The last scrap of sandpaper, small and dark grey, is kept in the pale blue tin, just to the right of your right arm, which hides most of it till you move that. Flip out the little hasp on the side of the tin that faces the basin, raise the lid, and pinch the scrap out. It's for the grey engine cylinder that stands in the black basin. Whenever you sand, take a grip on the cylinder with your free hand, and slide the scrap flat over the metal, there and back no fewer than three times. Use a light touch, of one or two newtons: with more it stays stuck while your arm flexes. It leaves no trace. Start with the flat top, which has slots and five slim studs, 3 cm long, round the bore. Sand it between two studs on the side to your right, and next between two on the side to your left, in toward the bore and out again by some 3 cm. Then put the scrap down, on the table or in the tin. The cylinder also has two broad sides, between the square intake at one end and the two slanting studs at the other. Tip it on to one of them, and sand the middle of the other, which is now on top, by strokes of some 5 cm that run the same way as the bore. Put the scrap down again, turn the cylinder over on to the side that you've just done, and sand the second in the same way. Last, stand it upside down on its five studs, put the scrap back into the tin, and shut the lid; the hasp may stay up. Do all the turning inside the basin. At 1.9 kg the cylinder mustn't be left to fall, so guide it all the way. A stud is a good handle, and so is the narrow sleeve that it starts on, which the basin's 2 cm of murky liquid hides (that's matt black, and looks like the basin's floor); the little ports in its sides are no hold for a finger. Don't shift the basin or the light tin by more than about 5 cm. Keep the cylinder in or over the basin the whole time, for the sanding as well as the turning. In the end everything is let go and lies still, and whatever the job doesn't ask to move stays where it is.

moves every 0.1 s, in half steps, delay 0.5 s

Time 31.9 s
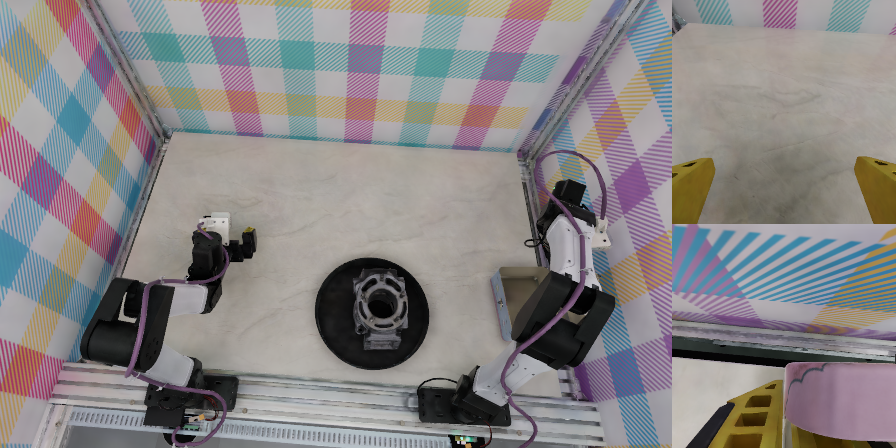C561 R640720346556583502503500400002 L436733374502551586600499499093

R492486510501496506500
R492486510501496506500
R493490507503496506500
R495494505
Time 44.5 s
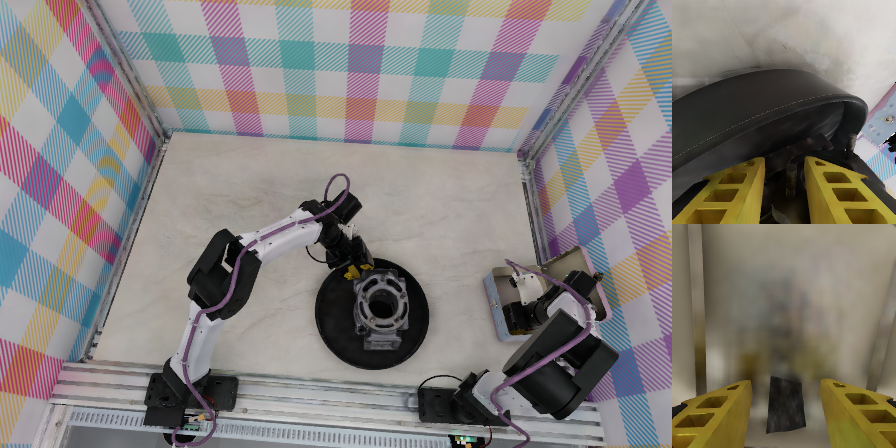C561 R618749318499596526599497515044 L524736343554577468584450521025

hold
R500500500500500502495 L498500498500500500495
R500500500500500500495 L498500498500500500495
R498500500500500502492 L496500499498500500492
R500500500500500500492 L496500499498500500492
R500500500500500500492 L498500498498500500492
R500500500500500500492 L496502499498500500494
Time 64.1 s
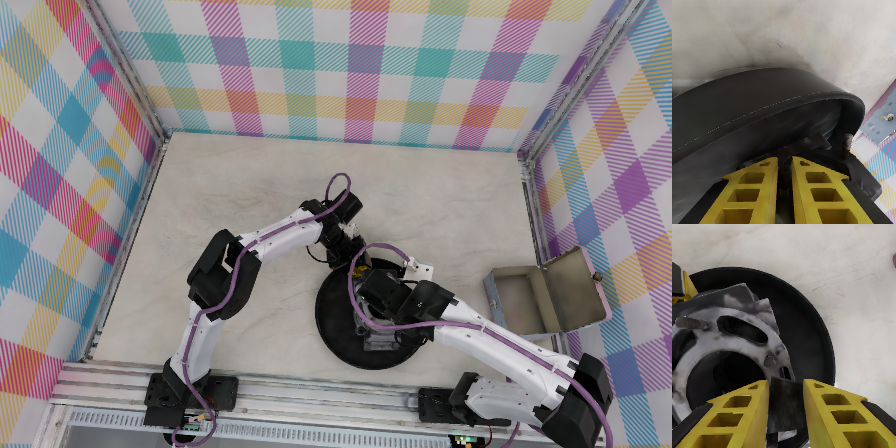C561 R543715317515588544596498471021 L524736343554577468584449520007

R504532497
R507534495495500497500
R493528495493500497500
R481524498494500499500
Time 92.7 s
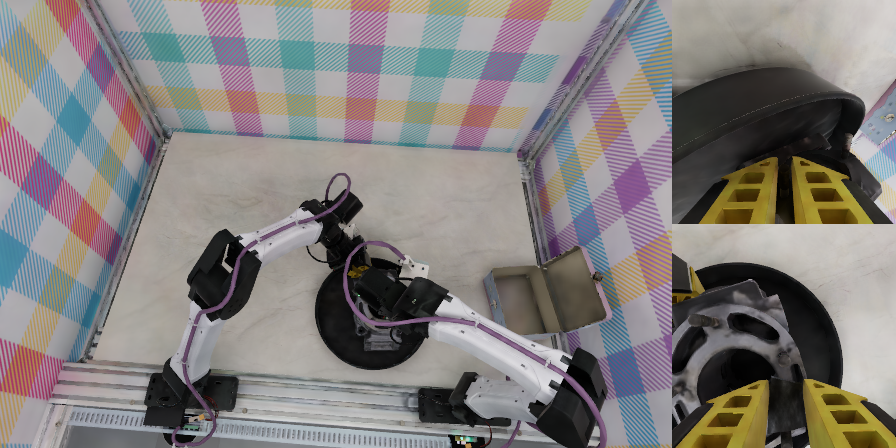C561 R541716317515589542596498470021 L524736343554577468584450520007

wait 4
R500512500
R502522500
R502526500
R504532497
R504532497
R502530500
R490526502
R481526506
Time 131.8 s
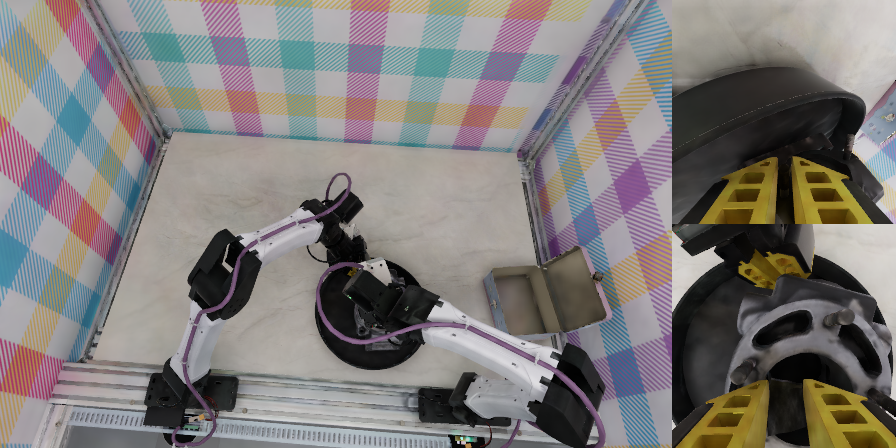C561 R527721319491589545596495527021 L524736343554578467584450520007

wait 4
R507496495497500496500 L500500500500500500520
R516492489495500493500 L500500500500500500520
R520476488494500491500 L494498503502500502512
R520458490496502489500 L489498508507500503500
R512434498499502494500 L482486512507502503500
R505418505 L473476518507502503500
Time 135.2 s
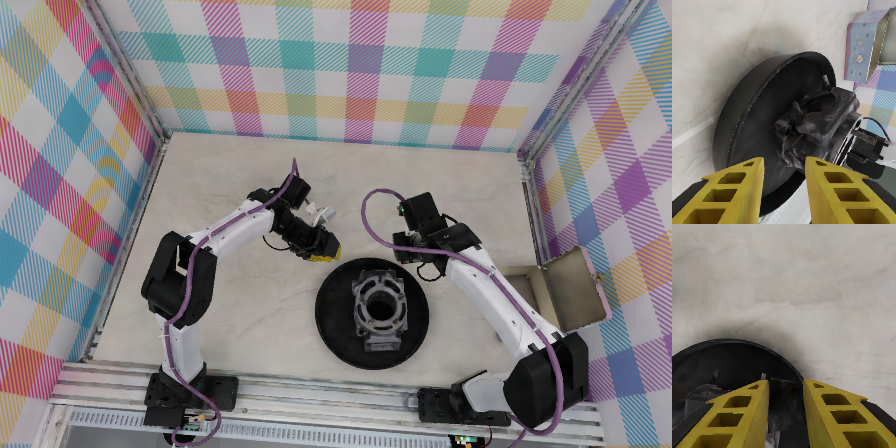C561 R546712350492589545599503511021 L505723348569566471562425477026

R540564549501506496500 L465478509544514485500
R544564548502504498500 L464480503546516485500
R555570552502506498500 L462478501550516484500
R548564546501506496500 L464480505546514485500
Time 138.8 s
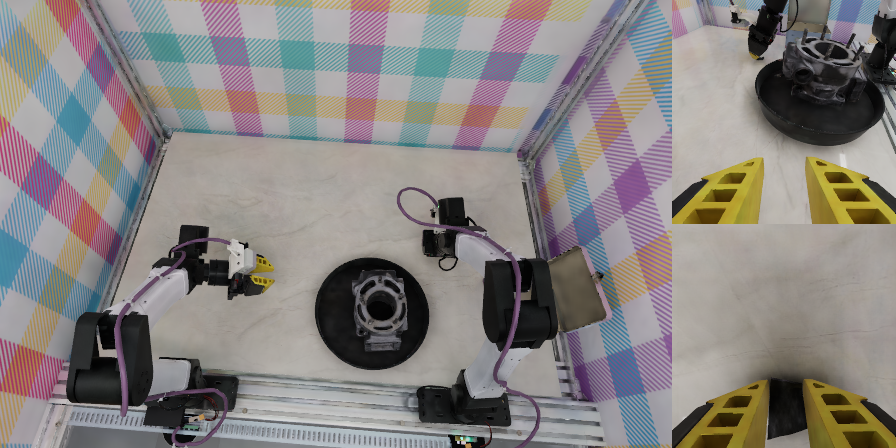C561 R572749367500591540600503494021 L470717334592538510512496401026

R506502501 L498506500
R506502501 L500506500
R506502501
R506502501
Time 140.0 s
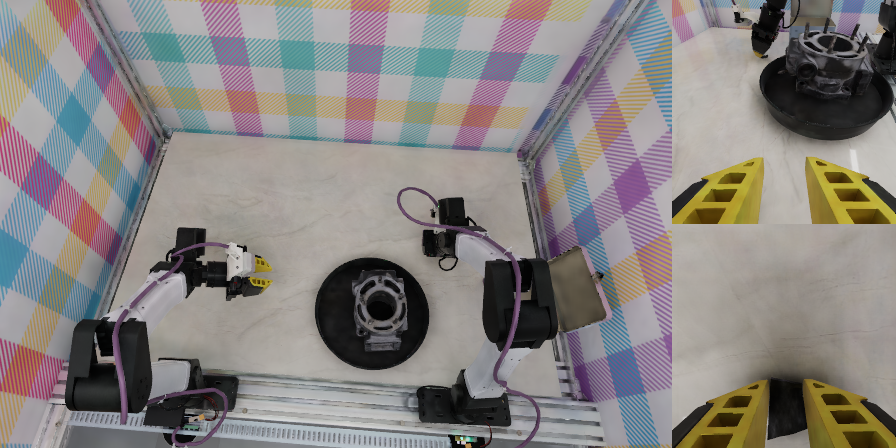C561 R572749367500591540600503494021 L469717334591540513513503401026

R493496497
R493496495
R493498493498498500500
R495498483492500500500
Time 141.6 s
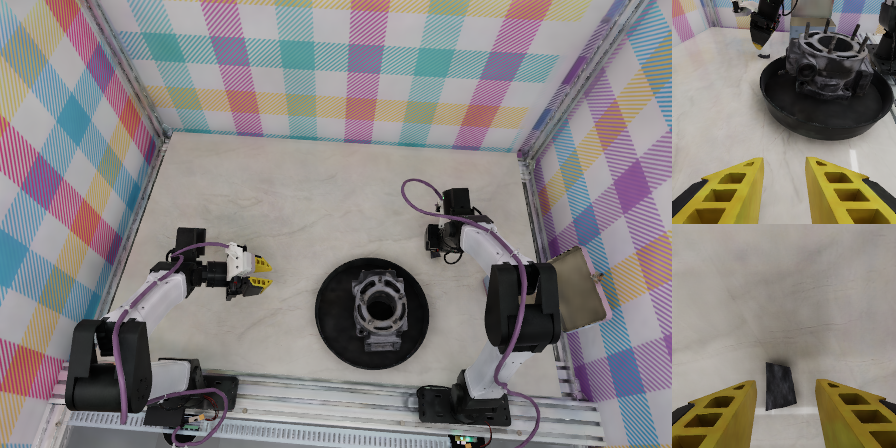C561 R574742366503594535600500491037 L469717334591540513513502401026

R427388427501546485500
R437406418505544483500
R445418419507540482500
R462432422509538482500
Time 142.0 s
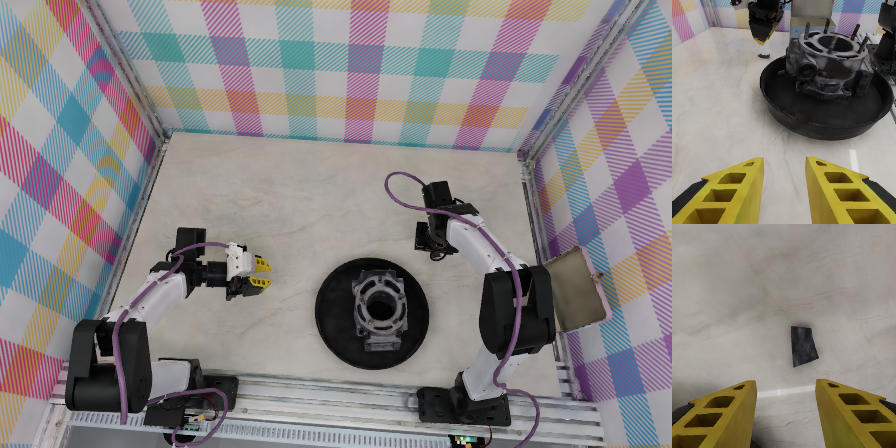C561 R564734360510596526598495481037 L469717334591540513513502401026

R467432427515536483500
R466432429519532484500
R467434433521530484500
R463434436528528486500
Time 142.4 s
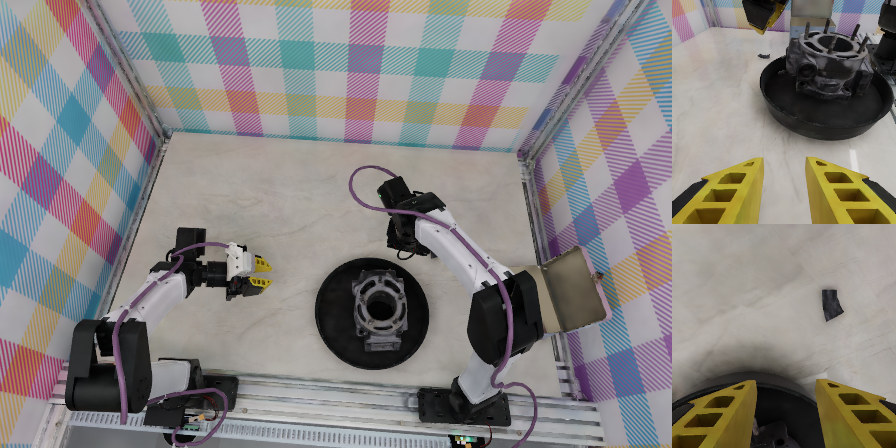C561 R548722354519595524594489468037 L469717334591540513513502401026

R462436440533528490500
R462442440535526491500
R461454438535522493500
R463466436538520495500
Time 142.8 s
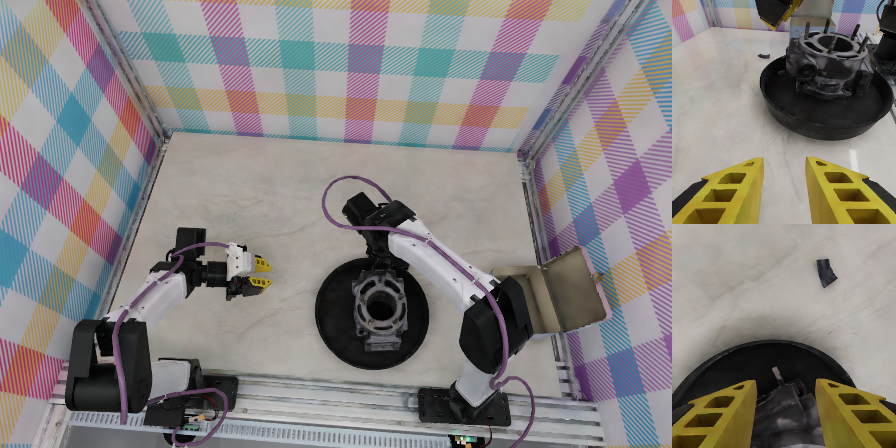C561 R538717344529592527589484457037 L469717334591540513513502401026

R465478437536516495500
R483482454527514495500
R500492459518510490500
R509498462514504487500
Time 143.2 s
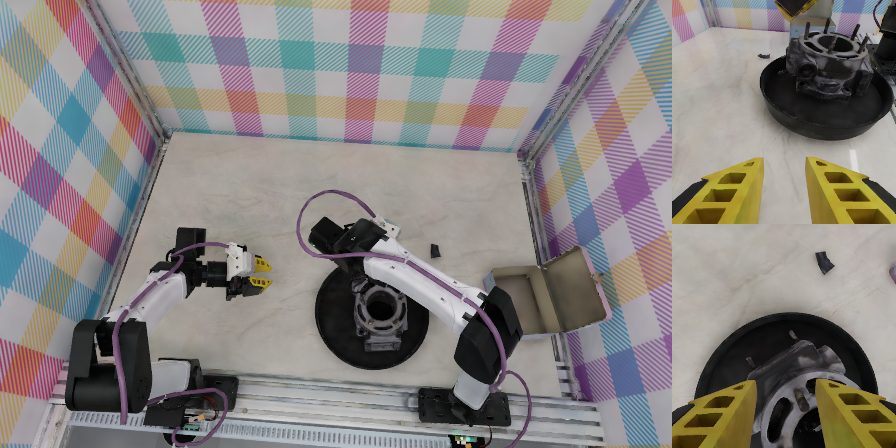C561 R527710336534586538585489449037 L469717334591540513513502401026

R512502459509498484500
R512506457505496483500
R515502464505496485500
R519500472503498485500
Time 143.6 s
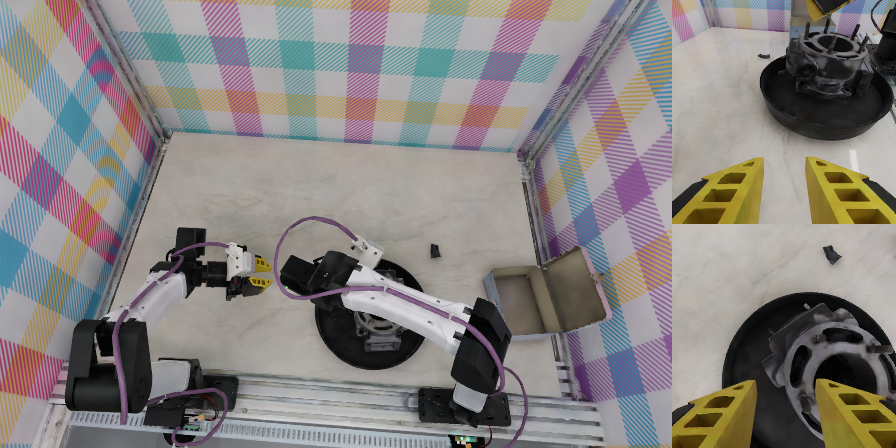C561 R517708327533580550584499446037 L469717334591540513513502401026

R521500473503498483500
R520498476503498485500
R519500474503496483500
R521502473503496483500
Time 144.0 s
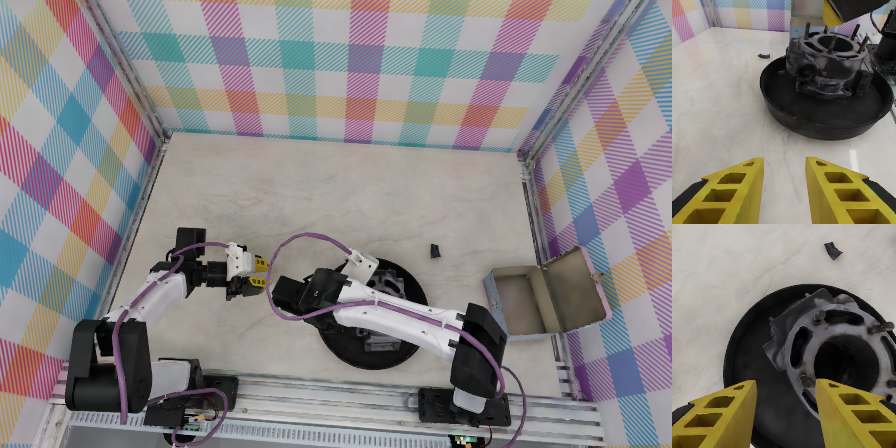C561 R514709323533578554585500447037 L469717334591540513513502401026

R522500479503498483500
R526496485503500485500
R527494491501502485500
R527494491501502485500
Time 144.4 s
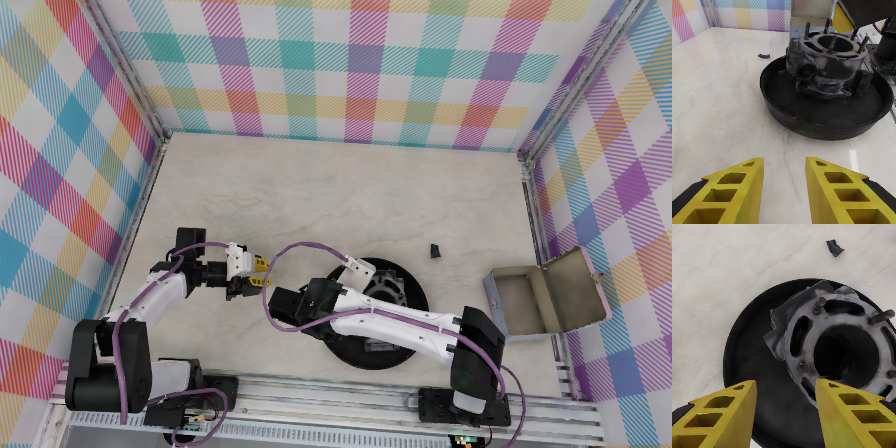C561 R513710320532577555586501449037 L469717334591540513513502401026

R527494491501500485500
R527494491501500485500
R525494491502500487500
R521494492500500490500
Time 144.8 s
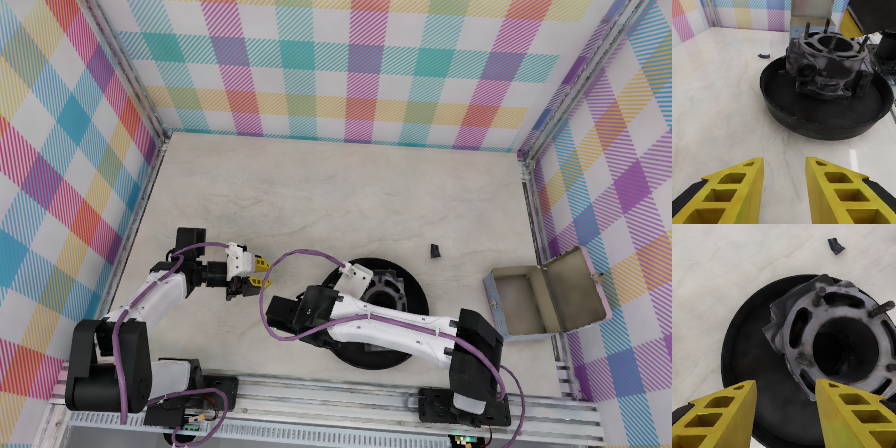C561 R512711318532576556587500451037 L469717334591540513513502401026

R513494495499500494500
R508496498
R504496499
hold
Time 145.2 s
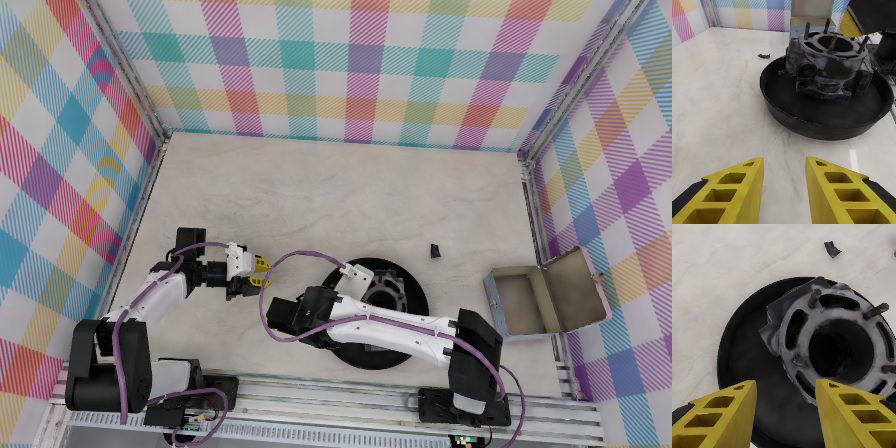C561 R514711318534575557587498450037 L469717334591540513513502401026

hold
hold
R502512512509514502495
R506524521517526505495
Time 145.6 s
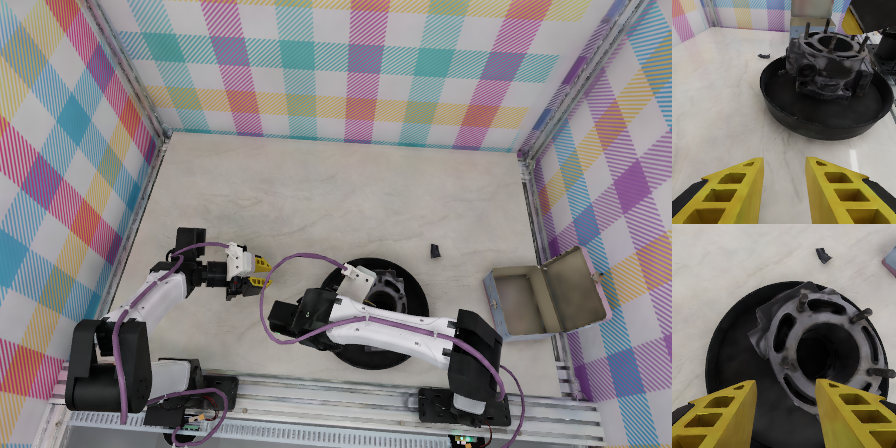C561 R516711317537574556587494450037 L469717334591540513513502401026

R506526521517526503492
R505534524512522500492
R505532524510518500492
R505530526508514500492
R502528522506510501494
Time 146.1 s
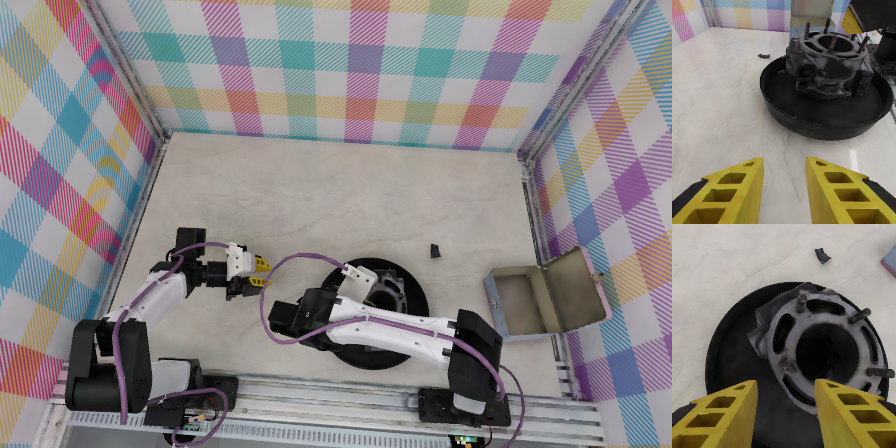C561 R516711317538573557586496448035 L469717334591540513513502401026

R500528518504508501500
R501526518502508502500
R503526518502506502500
R505526517502506500500
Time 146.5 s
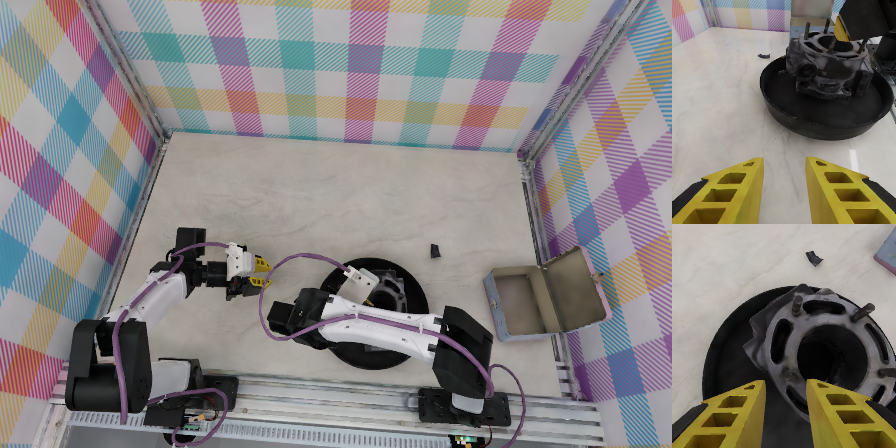C561 R517714319544569557581498441024 L469717334591540513513502401026

R503524516
R496518513
R494516511
R494514511
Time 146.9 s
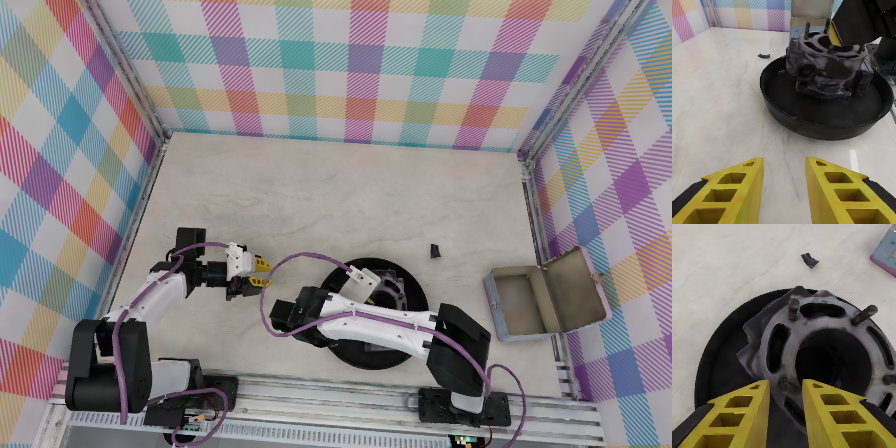C561 R519716321546568557579498438020 L469717334591540513513502401026

R494514511
R494514511
R496512509
R497510505
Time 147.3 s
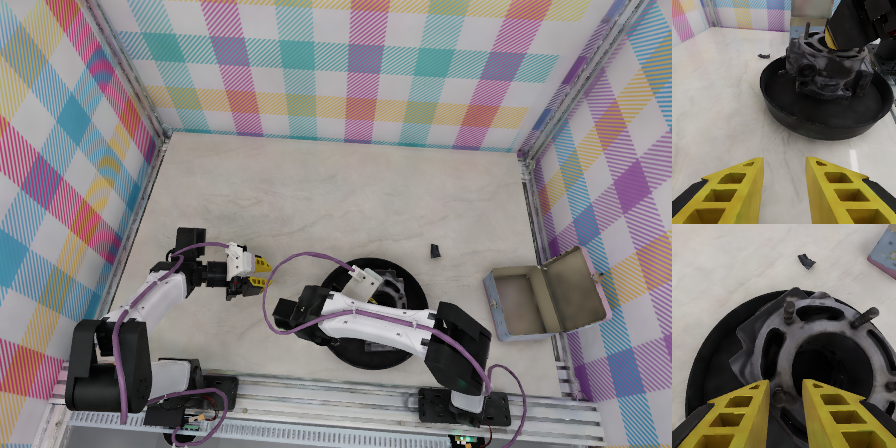C561 R520718321548567556578497438020 L469717334591540513513502401026

R498504502
hold
hold
hold
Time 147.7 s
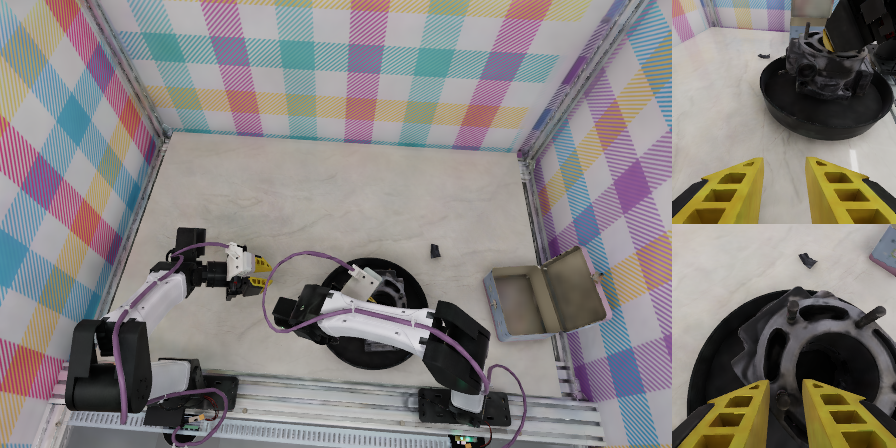C561 R520719322548567556578498437020 L469717334591540513513502401026

hold
R500500502500502498481
R502502502500502498481
R500502502500502498493
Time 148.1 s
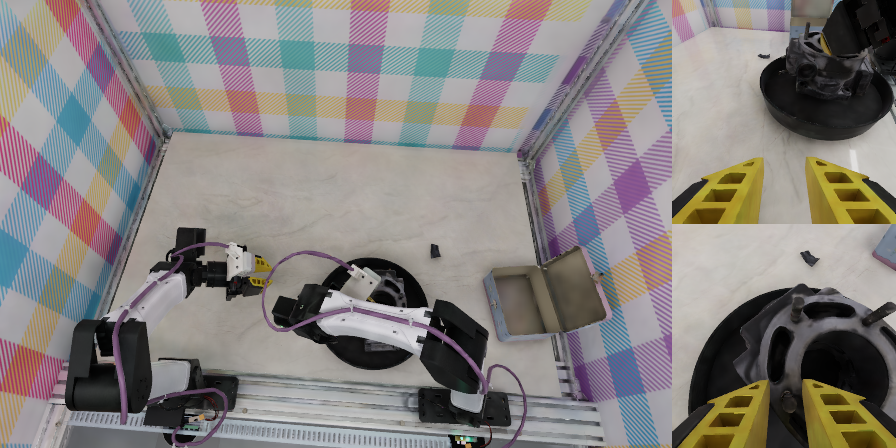C561 R519720323547568556577499437020 L469717334591540513513502401026

R500502502500502498494
R485508505499498504494
R467516510498494513494
R483508509499492525494
R500498508497490537494
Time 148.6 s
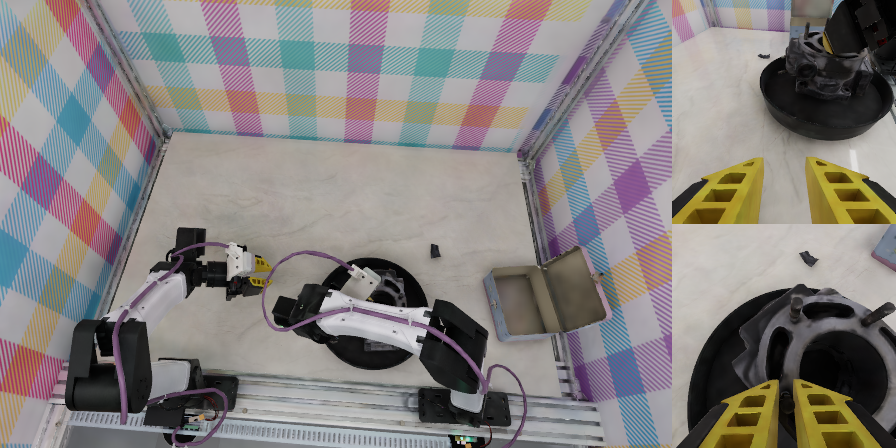C561 R520720323548567556577499436008 L469717334591540513513502401026

R516490507497490549494
R523482504495490556494
R524478499495490558494
R520476498493488560494
R516474497491484561494
R511474496492480563494
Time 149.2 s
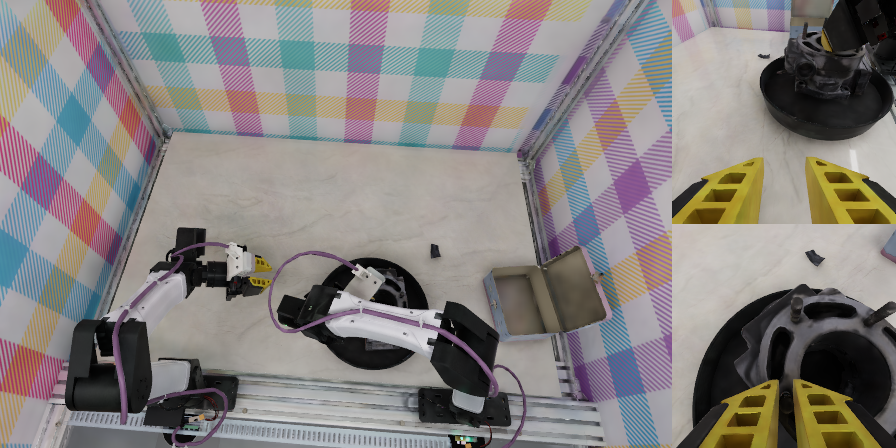C561 R521719324541570559579505439007 L469717334591540513513502401026

R507478495496484552494
R503480493500486541494
R495480495502488530494
R495480495501490524494
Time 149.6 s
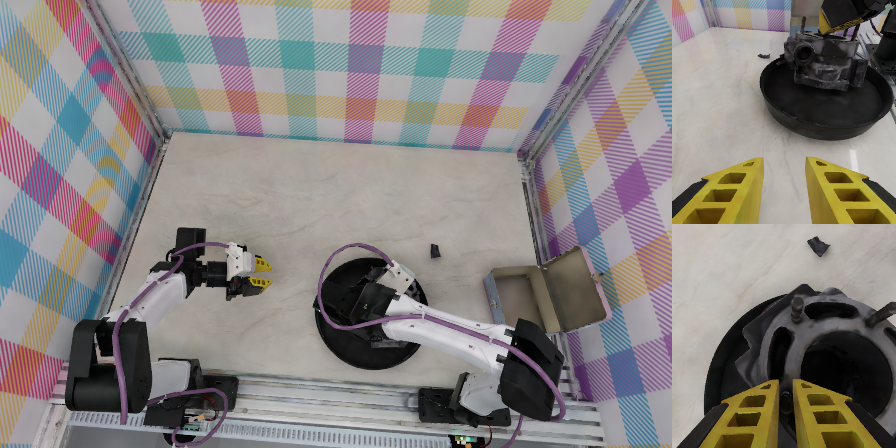C561 R530716324524577559576523440007 L469717334591540513513502401026

R497482496502494522494
R499480496504494520494
R501480496503494518494
R503480495505494515494
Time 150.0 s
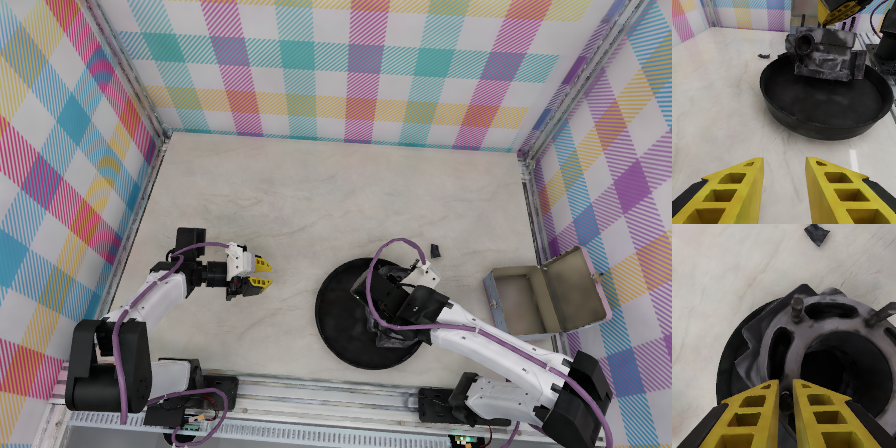C561 R536715324508581558571536440007 L469717334591540513513502401026

R502480498505494513494
R496478499505494513494
R492474500506492511494
R490474500506492511494
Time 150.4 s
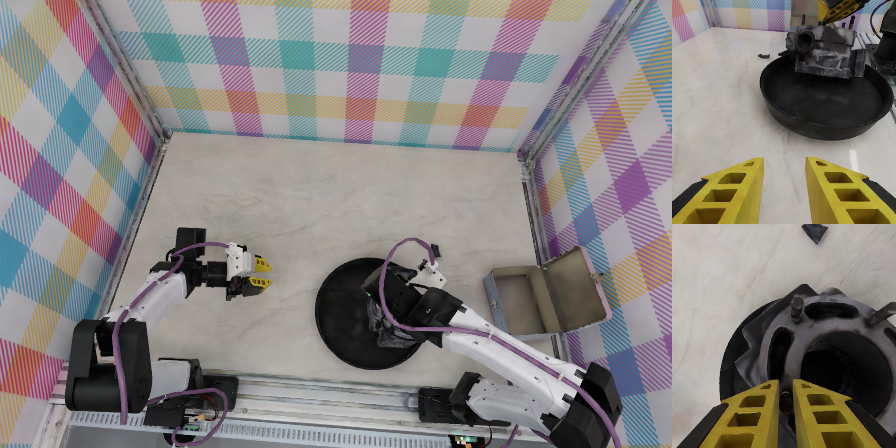C561 R538715324505581558568540439007 L469717334591540513513502401026

R491474498506492509494
R491474498506492509494
R492474500506492511494
R490474500506492511494
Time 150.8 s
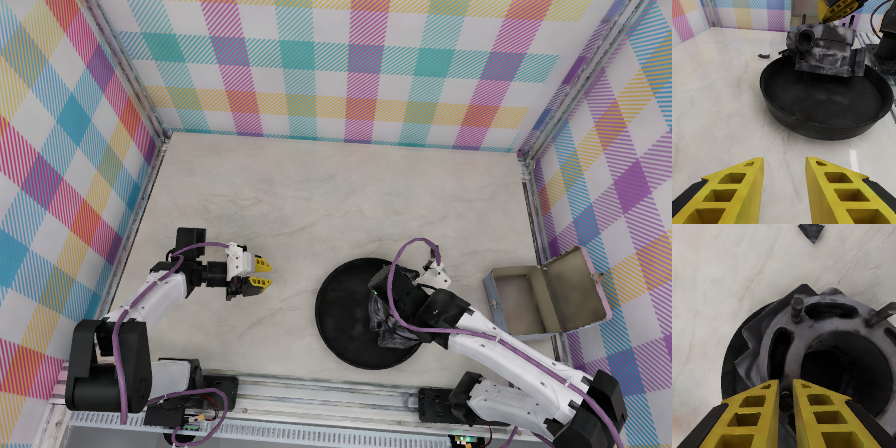C561 R540715324503581558566542438007 L469717334591540513513502401026

R490474500506492511494
R490476500506494509494
R490476502506496509494
R489476504506498511494
R487476507508498509494
R488476511510500508494
R488476512510500508494
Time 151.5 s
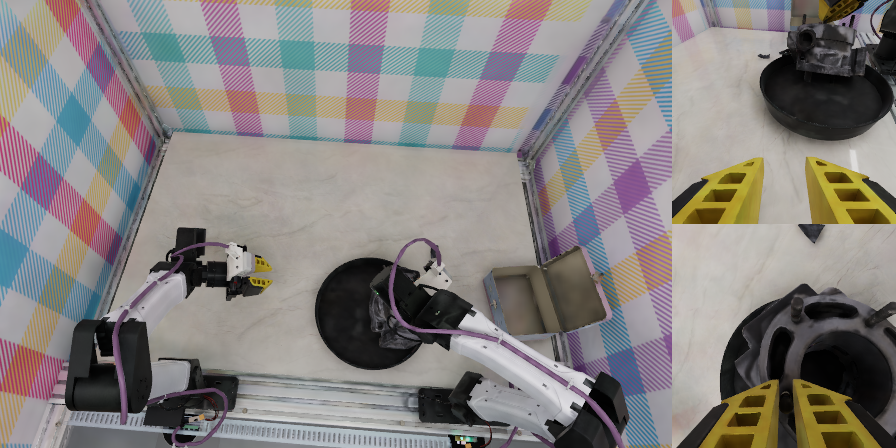C561 R540715324502582558567541439007 L469717334591540513513502401026

R491478514511502506494
R491478514511502506494
R491478516511502506494
R493478516511502506494
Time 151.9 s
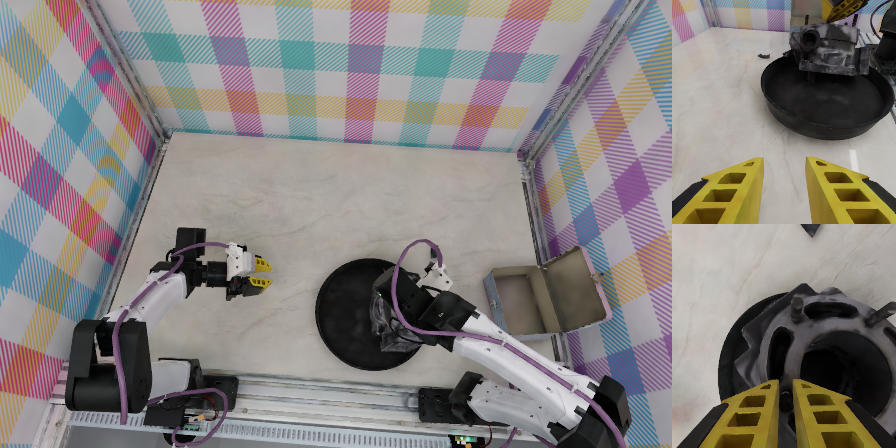C561 R540715322500583556568541439007 L469717334591540513513502401026

R493478516511502506494
R493478516511502506494
R493478516511502506494
R493480516509502506494
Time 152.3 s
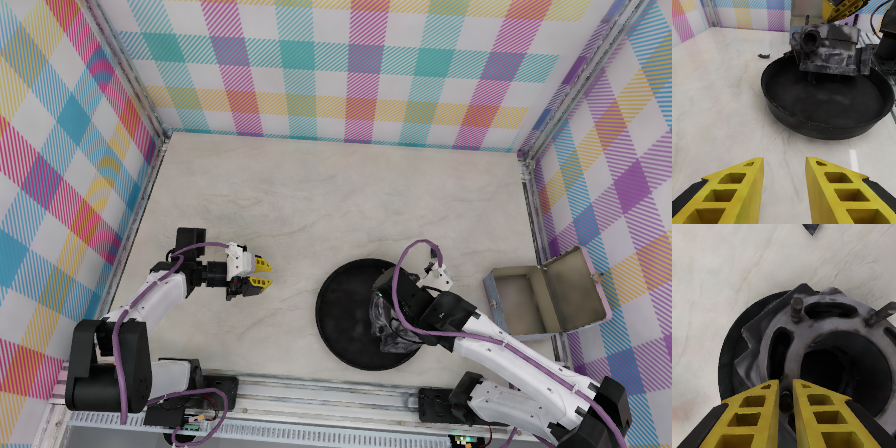C561 R540715322500583556568541439007 L469717334591540513513502401026

R493480516509502504494
R493482516509502504494
R493482516509502504494
R492482514509502504494
R492482514509502504494
R492484514509502504494
R494484511507502505494
R494488509505502503494
R495490507
R497492505
